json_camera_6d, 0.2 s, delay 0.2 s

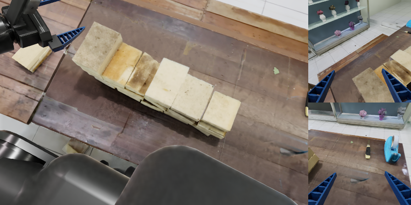R 500 174 614, 9 -65 75, 99 11 -3, 101. L -211 -222 609, 75 -45 49, 55 83 -7, 92. Camera 885, 0 -25 -97
{"right": {"position": [0.500, 0.174, 0.614], "rotation": [0.060, -0.751, -0.657, 0.994, 0.105, -0.029], "gripper": 0.101}, "left": {"position": [-0.211, -0.222, 0.609], "rotation": [0.377, -0.323, -0.868, 0.550, 0.832, -0.071], "gripper": 0.092}}

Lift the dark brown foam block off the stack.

{"right": {"position": [0.500, 0.174, 0.614], "rotation": [0.060, -0.751, -0.657, 0.994, 0.105, -0.029], "gripper": 0.101}, "left": {"position": [-0.160, -0.223, 0.631], "rotation": [0.757, 0.028, -0.653, 0.184, 0.950, 0.253], "gripper": 0.064}}
